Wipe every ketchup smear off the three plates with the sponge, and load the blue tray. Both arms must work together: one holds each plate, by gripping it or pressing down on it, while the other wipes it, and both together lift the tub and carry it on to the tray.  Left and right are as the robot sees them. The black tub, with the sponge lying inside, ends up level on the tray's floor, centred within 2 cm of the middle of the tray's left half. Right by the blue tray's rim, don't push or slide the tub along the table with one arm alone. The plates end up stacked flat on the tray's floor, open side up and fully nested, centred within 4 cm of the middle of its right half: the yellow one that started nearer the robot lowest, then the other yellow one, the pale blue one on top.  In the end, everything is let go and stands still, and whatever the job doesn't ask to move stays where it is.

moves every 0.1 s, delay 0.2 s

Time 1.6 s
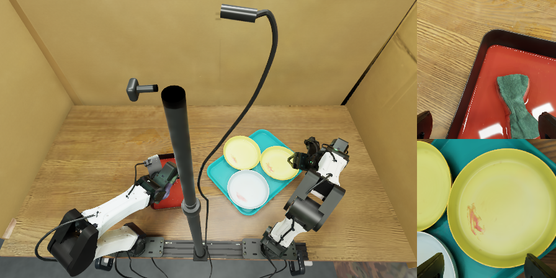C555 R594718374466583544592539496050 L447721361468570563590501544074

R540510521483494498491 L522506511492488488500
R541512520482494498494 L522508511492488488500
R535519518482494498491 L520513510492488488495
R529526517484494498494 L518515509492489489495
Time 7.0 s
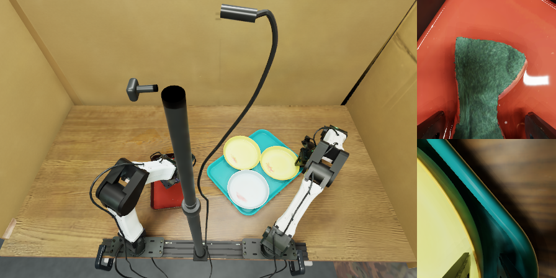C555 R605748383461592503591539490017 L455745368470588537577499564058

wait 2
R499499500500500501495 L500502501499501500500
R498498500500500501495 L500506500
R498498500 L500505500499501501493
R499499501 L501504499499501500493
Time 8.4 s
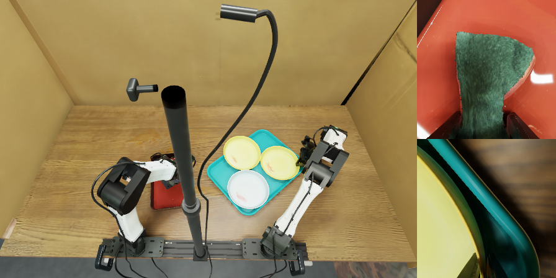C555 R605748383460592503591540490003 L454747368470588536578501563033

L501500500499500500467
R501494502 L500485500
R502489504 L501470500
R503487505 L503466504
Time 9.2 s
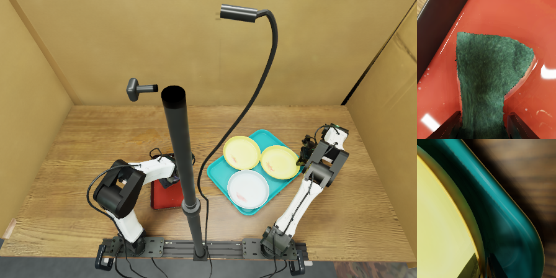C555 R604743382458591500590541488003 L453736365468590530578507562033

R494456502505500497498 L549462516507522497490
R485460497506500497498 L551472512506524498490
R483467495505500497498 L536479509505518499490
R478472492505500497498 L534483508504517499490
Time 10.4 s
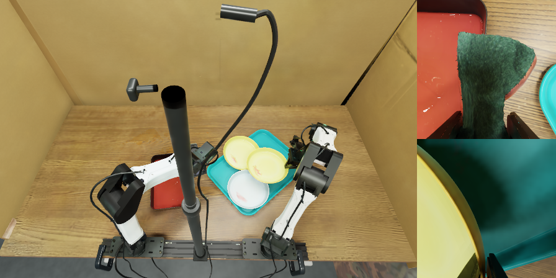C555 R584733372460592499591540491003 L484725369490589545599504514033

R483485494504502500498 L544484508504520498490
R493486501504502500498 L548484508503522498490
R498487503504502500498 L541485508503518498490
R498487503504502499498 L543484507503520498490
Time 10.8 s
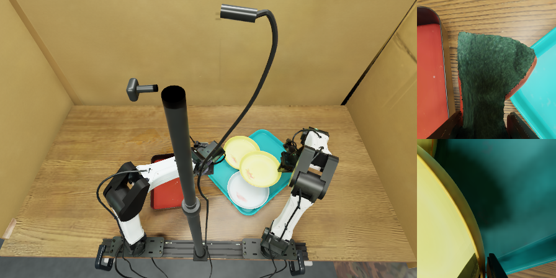C555 R577732368460592499591540490003 L495723370500588547600503495033

R498487503504502499498 L546483507504522498490
R498487503505501499498 L541484506504518497490
R499489503504501500498 L543484505503520497490
R499494502 L547483506503522498490
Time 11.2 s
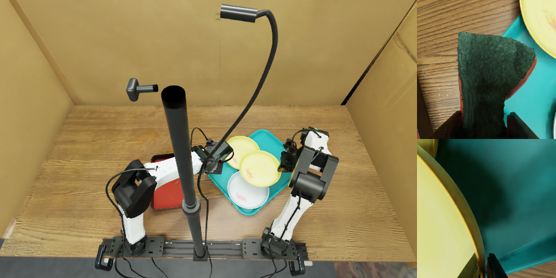C555 R577730368461592501591539489003 L506722371508588547597504476033

L541484506503518497490
L544484504503520497490
L547483504503522497490
L542483504504518497490
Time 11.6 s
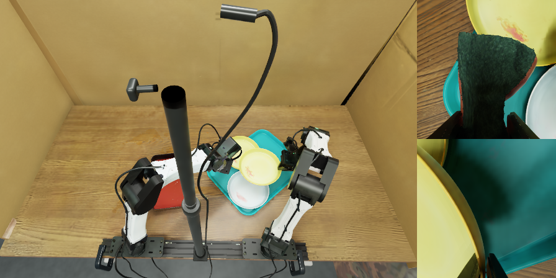C555 R576729369460592503591540490003 L515721372516588544591504459033

L544484501503520498490
L547483502503522498490
L540484502503519498490
L541485500502521498490
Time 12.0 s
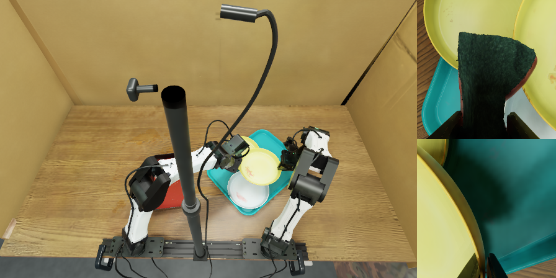C555 R576729369460592503591540490003 L527719374525587542582504443033

L545485499502522498490
L540485500502519497490
L538489498502518498490
L536492498501517498490
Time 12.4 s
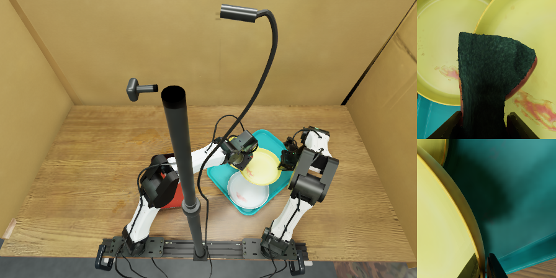C555 R576729369460592503591540490003 L538718375532587536569505428033

L536493499502516497490
L530494497501514497490
L522496496501510497490
L518497496501506497490
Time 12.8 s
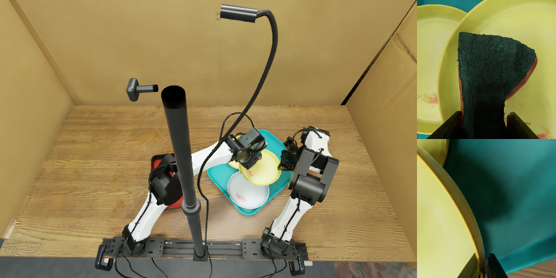C555 R576729369460592503591540490003 L545720376536588532560505420033

L516498497502504497490
L516498498502503496490
L515498498502503496490
L513500498501503497490
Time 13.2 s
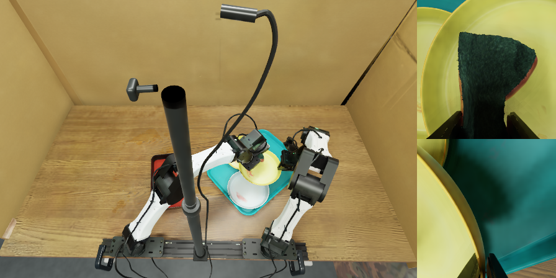C555 R576729369460592503591540490003 L547722376537588531557505418033

L512503497501503498490
L511504496500502498490
L510500496500502498490
L509498495
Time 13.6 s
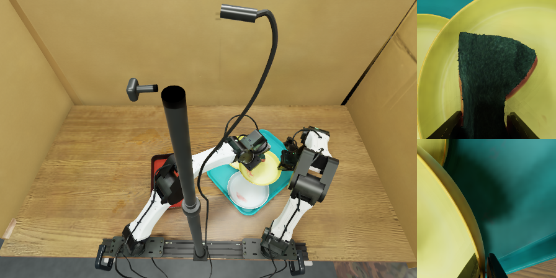C555 R576729369460592503591540490003 L548724377538587531557505418033

L510497495500502498490
L509497495500502498490
L510497495500502498490
L509496496501502498490
L507495499
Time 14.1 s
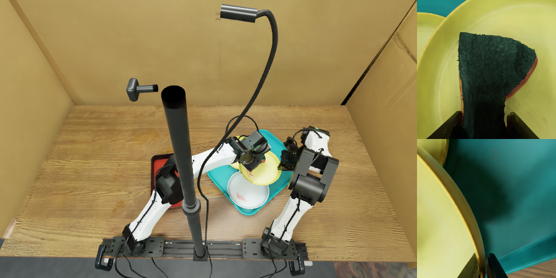C555 R576729369460592503591540490003 L549724376538587531556505417033

L504494501
L502494502
L502495502
L501495502
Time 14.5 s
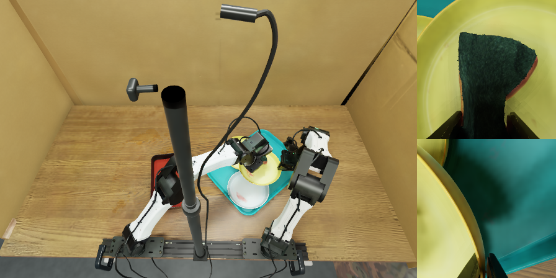C555 R576729369460592503591540490003 L550724375539587530555504417033

L501497501
L500498501
L500498501
hold
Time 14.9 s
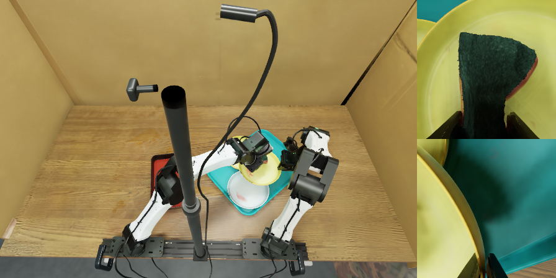C555 R576729369460592503591540490003 L551723375540586531555505416033

hold
L500502501
L500505501
L499506500
L497510499
L496515498
L495516497
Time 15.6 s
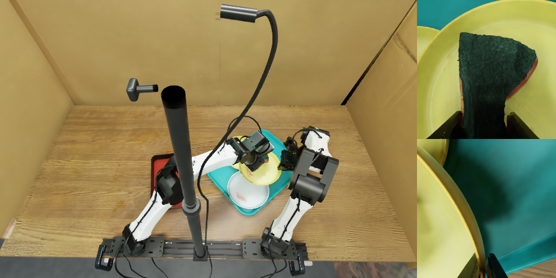C555 R576729369460592503591540490003 L552723376542585532555505417033

L493521496497500503490
L491524495497499504490
L491524494497500504490
L491524494497500504490
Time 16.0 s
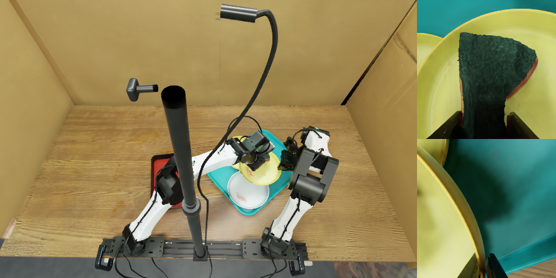C555 R576729369460592503591540490003 L553723377543584533555504417033

L492524495497500504490
L492523495497499504490
L492524495497499504490
L491527495497499504490
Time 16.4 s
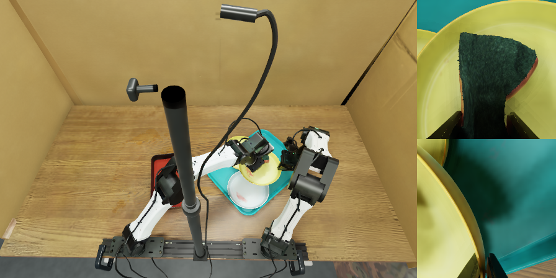C555 R576729369460592503591540490003 L553725377543584533555504417033

L491527495496500505490
L490528494496499505490
L491527494496500505490
L491526494497500504490
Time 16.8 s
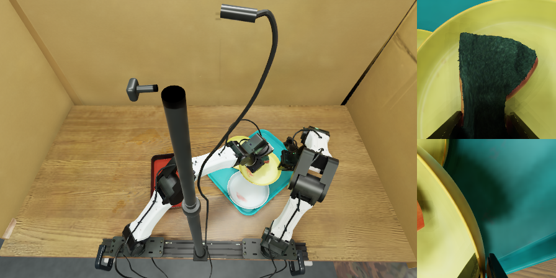C555 R576729369460592503591540490003 L553727377543584533555504417033

L491528494497499504490
L490531493496500505490
L488530493496499506490
L488532493496499506490
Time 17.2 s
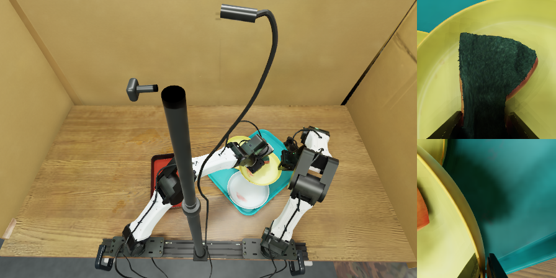C555 R577729369461592503592539490003 L554728377545583534555504416033

L500500500500500500490
R498499500 L500500500
R498499500
R498499500 L498503499
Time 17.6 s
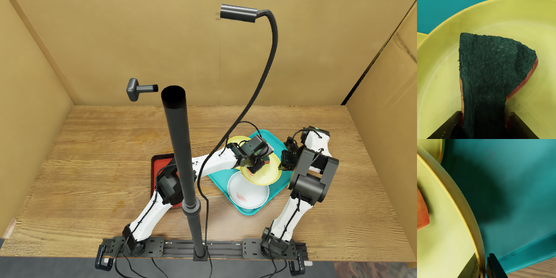C555 R577729369461592503592539490003 L554727377546582534555504416033

L489507501
L481509503
L481510495
L479509489
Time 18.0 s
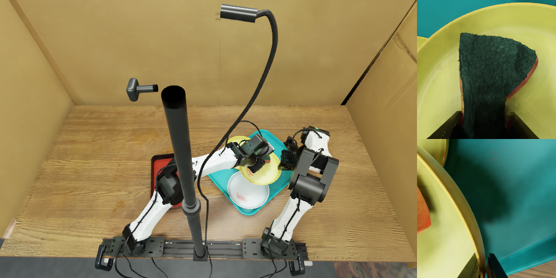C555 R577729369461592503591539490003 L555727377547581534554504416033

L482509480498499504490
L486509472498499504490
L496509469498499504490
L505509464498499504490
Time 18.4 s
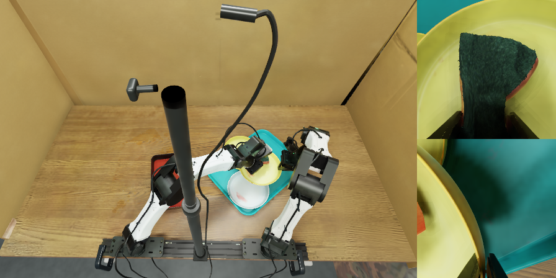C555 R577729369461592503591539490003 L552727375549580535554504416033

L510510468497499503490
R500499502 L510510475497498503490
R499499502 L499510487497497503490
R499499502 L491509496497497503490
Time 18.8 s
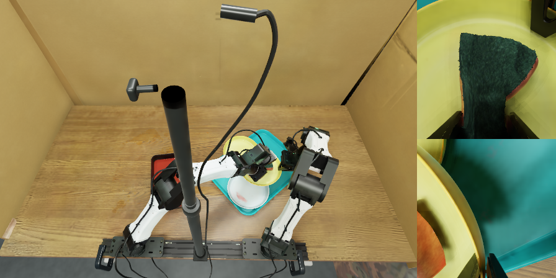C555 R577729368461592502592539490003 L557727367549580534552505415033

L483511505497497503490
L479511509497497503490
L476511510498497503490
L474511511498497504490
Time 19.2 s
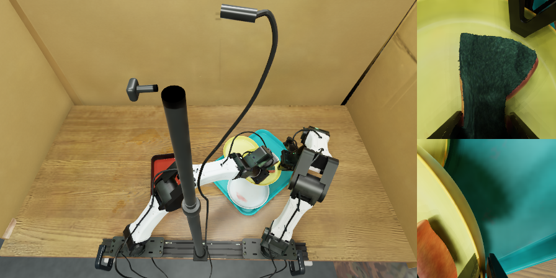C555 R576729369460591503591540490003 L557727366549580534552504415033

R501500499 L476511511498498504490
R501500498 L479511511498498505490
R501500498 L481510512498498505490
R501500498 L483510512499497505490
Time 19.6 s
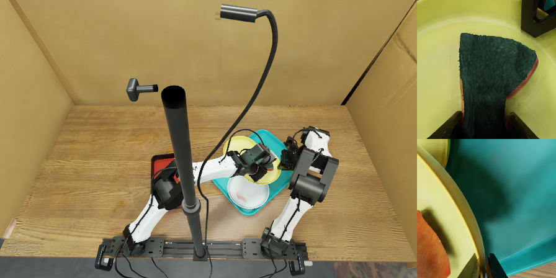C555 R576729369460591504591540489003 L556727369550580533552502415033

L485509513499497504490
L487510512499497504490
L489510509499498504490
L491511507498498504490
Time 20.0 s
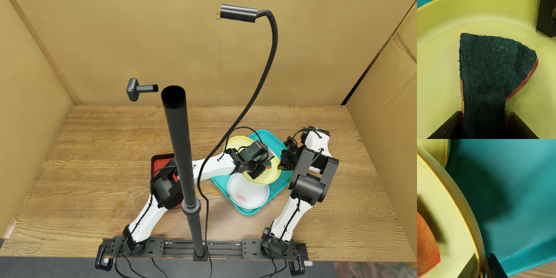C555 R576729369460591504591540489003 L554726371549580534553503415033

L491511505498498504490
L491510505499498503490
L491510505499498503490
L491510505499498503490
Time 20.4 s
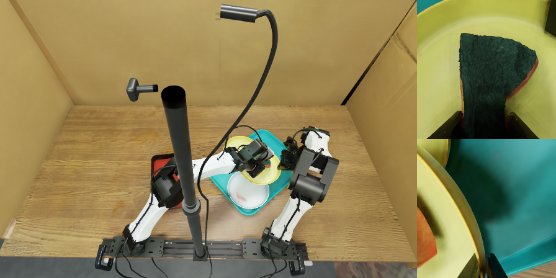C555 R576729369460591503591540490003 L554727372549581533553503415033

L492510504499499503490
L493509502499499503490
L495508501
L496507499
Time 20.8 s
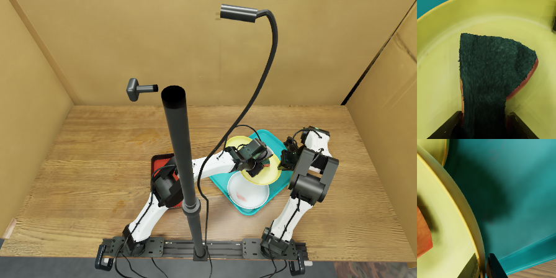C555 R577729369461592503591539490003 L553727373548581534554503416033

L497506499
L497505499
L497505499
L497505499
L498505500
L498505500
L498505500
R499501501 L500492499
R499502501 L501480498
R499503501 L505467498
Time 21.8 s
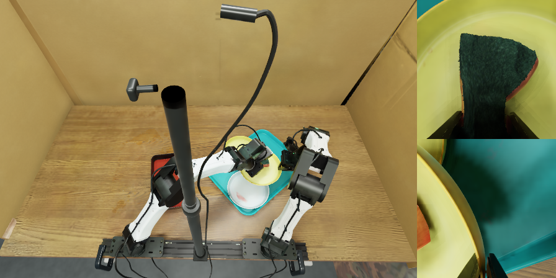C555 R577729369461592503592539490003 L552728373547582533554503416033

R499504501 L511456498502500497490
R499506501 L516446500503500493490
R500509500 L519437500505501491490
R501511498 L510437500505501490490
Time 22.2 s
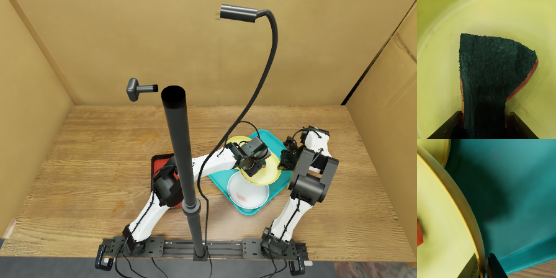C555 R576728369460592504591540491003 L549723372538587530554505416033

R501512498 L500441499505501490490
R513512505498499499498 L491442497504501490490
R526512512 L484434498505501489490
R527512513 L489436497505501489490
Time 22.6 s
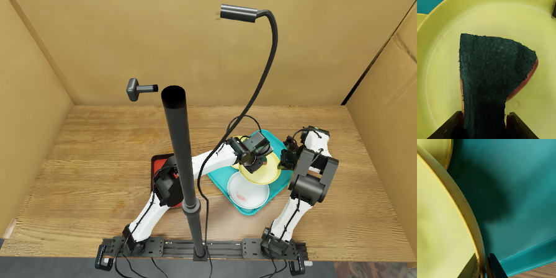C555 R576728370460592505591540491003 L547719372537588530554506416033

R530515514497498500498 L484440496505502489490
R531516514496497500498 L477448493504503489490
R529517515497497499498 L478454492504503490490
R529518513497497499498 L477455494505503489490
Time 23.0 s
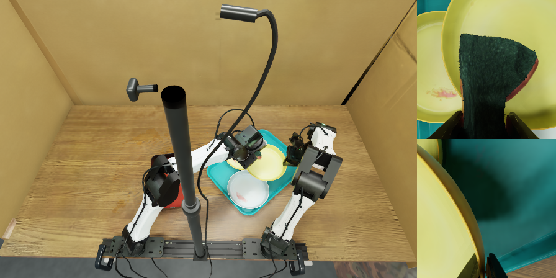C555 R585727375460591506591540492003 L538712373536588531556506417033

R529517511496496499498 L476458494506503488490
R532518514496496499498 L472462492505504489490
R533521513496497499498 L469463494505504489490
R533523513496497498498 L469463494505504488490
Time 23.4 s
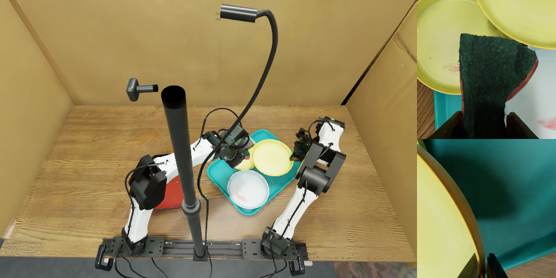C555 R594726381459591506591541494003 L523711374536588531557506418033

R531524511495497498498 L471464493505504488490
R525529507495497498498 L472466493506505489490
R519536503495497498498 L472467493506505489490
R514539500495498499498 L472469494506505489490
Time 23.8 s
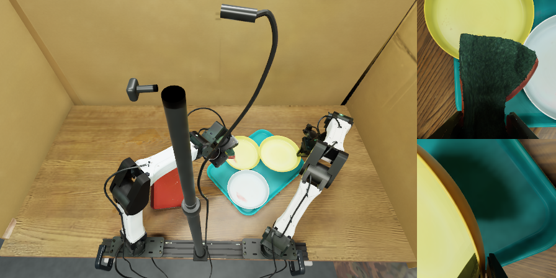C555 R602727385460591506591541495003 L510710374536588531558505419033

R512540499495498499498 L474469495506505489490
R511538498495499499498 L480469495507506489490
R509536497495499499498 L486470495507506490490
R507535495495499499498 L491471495507506490490
